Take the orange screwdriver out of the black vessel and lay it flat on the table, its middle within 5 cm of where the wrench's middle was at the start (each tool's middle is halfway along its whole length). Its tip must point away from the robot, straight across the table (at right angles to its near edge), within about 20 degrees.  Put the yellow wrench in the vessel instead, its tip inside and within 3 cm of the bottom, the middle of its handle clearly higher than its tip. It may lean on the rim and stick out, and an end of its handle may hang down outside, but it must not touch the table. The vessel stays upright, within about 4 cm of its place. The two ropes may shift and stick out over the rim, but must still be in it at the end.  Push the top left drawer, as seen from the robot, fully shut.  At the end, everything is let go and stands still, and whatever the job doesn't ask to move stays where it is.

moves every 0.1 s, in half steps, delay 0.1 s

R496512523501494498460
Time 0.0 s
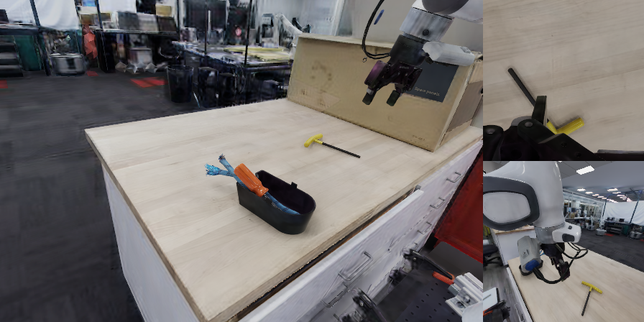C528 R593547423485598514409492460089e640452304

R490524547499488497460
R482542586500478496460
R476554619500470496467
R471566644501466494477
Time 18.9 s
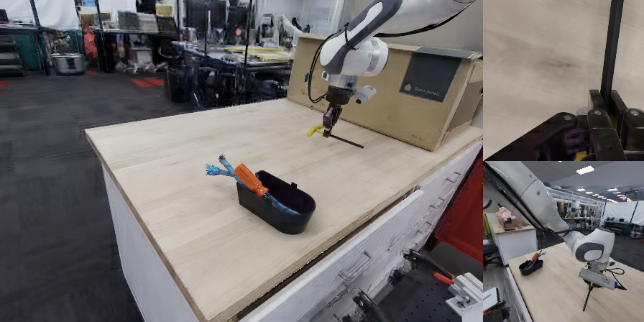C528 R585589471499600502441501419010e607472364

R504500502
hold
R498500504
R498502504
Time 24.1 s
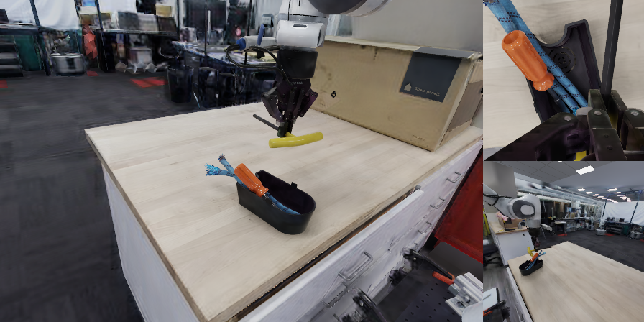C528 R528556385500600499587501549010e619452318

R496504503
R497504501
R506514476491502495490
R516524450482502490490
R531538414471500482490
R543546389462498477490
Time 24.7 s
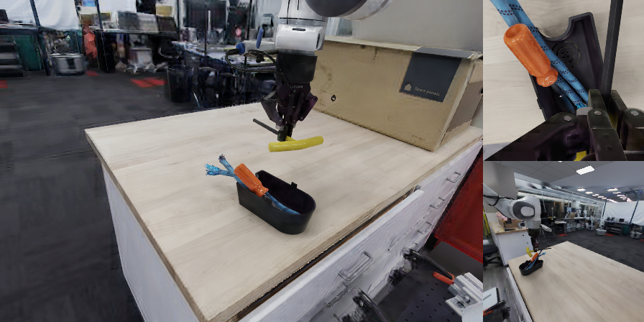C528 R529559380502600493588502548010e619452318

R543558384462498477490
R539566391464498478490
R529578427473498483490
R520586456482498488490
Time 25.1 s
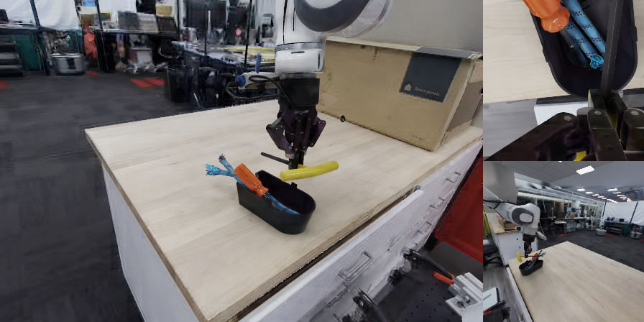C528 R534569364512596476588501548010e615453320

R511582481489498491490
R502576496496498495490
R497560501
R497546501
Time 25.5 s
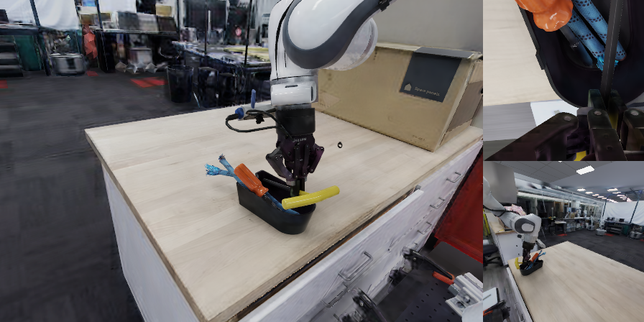C528 R535581362515595472588501547010e610454325

R498532499
R500524500
R501518498
R501516498
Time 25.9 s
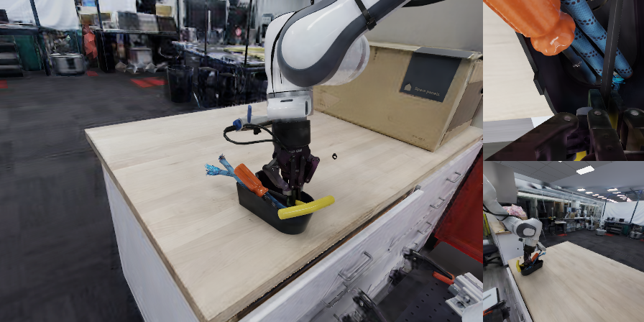C528 R535586363515595471588501547010e608455327

R503514499
R503514499
R504510497
R504508497
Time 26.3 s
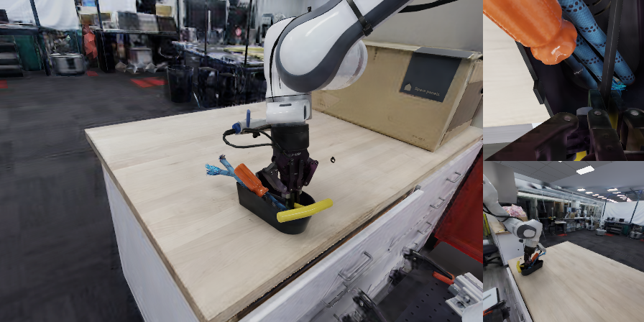C528 R535587363515595471588501547010e607456328

R504506497
R504504497
R503504499
R503504499
R503504499
R503504499
R504502500
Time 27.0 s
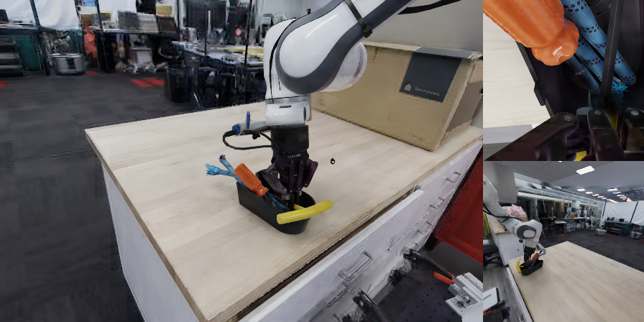C528 R534588363515595471588501548010e606456328

R504502502
R504502502
R504500502
R504500502
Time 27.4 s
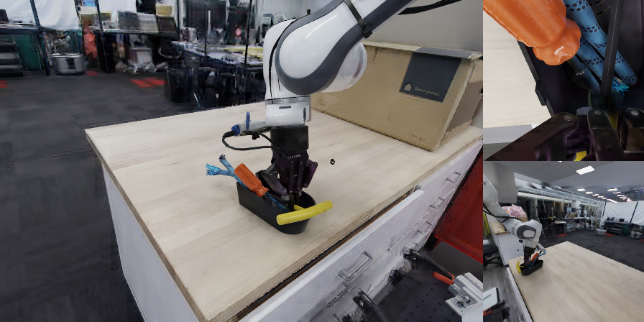C528 R534588363515595472588501548010e606456328

R504500502
R504500502
R504500502
R504500502500500500514
R504500502500500500514
R504500502500500500514
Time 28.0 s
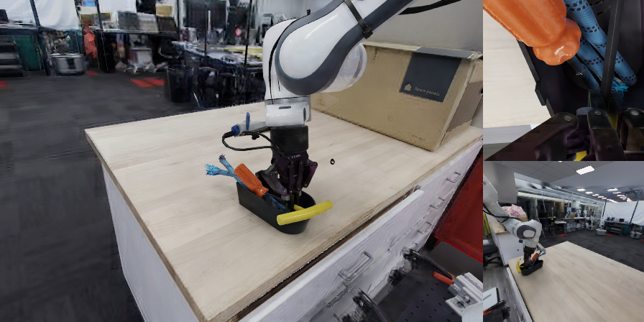C528 R535588363516595472587500549018e606456328

R500500500498500499506
R492472507
R486444513
R476412523505496503531
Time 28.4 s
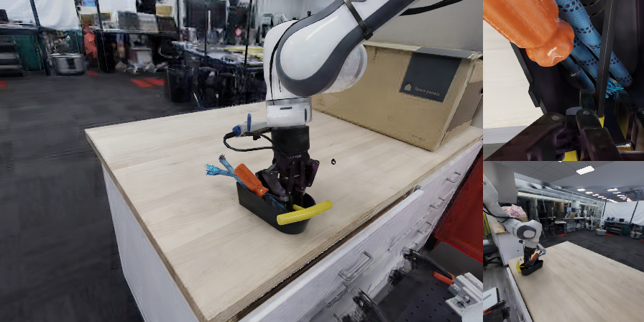C528 R535587364516595472587500549024e607455328

R466388529513492505531
R446390527537476511529
R429400520557464517519
R411420508569456524509
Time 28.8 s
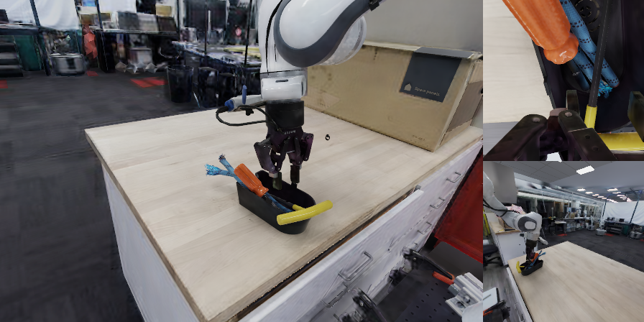C528 R528574371513598488581496559055e610454324

R400436500575454530500
R414454498566460529500
R429466500555466528500
R461478501534482521500
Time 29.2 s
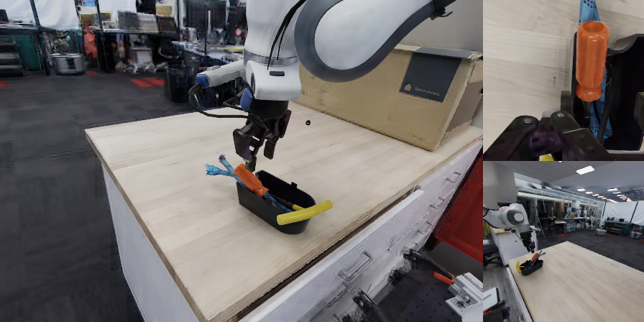C528 R512566372498597525565482574055e614453318

R484486500517494514500
R496488498507502508500
R501488498505506507500
R501488498503506506500
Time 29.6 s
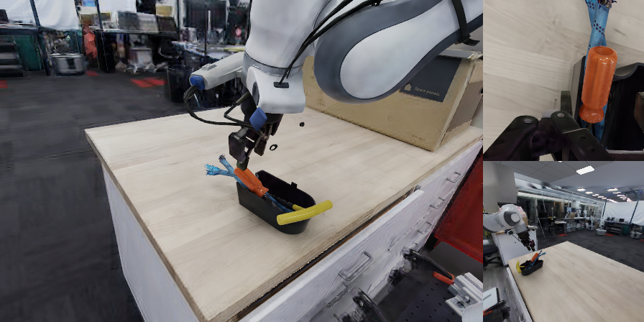C528 R510566372493595531561479576055e615452316

R502488496503506506500
R502490496502506505500
R502492496
hold
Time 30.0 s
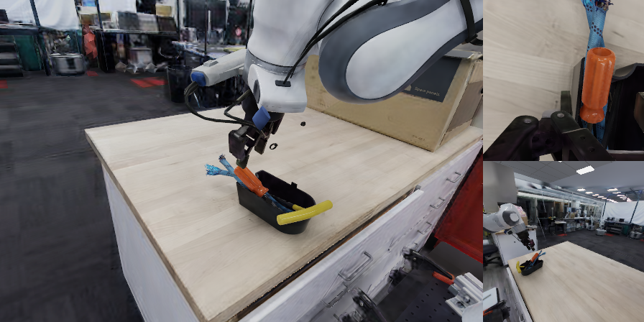C528 R510564372491594532564480575055e616452315

hold
hold
hold
hold
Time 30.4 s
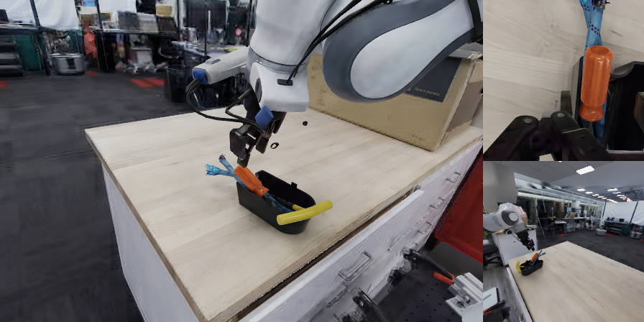C528 R510564372491594533564480574055e617452315

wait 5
R499526511499502502500
R497548521498506504500
R498568529498506504500
R498578533497506501500
